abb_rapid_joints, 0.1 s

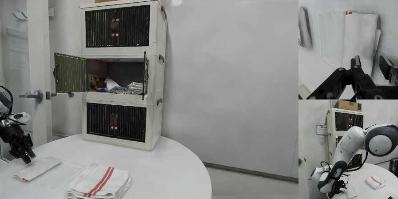R joints 43 71 -11 -72 -22 110 57, 542 226 39, -7 -70 -71, 8 70 -71, 37. Camera 25 -368 393, 98 15 -12, 16 -99 4
MoveAbsJ [43.0,70.9,-11.1,-72.2,-21.8,109.7,56.5], vmax, fine, tool0;
g_MoveTo 37.0;

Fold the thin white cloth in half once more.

MoveAbsJ [41.7,61.3,-9.9,-82.5,-20.7,116.1,55.0], vmax, fine, tool0;
g_MoveTo 36.1;
